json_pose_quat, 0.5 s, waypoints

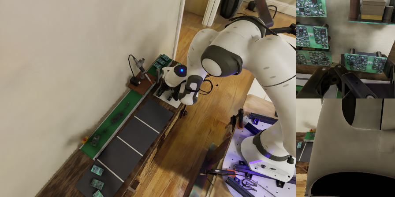R 578 -155 23, 34 -11 -93, 4 99 -10, 61. Camera 311 430 993, 27 -43 -86, -85 -53 0
{"arm": {"position": [0.578, -0.155, 0.023], "rotation": [0.174, 0.008, 0.983, -0.054], "gripper": 0.061}}

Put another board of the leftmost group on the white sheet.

{"arm": {"position": [0.576, -0.155, 0.025], "rotation": [0.173, 0.008, 0.983, -0.055], "gripper": 0.021}}
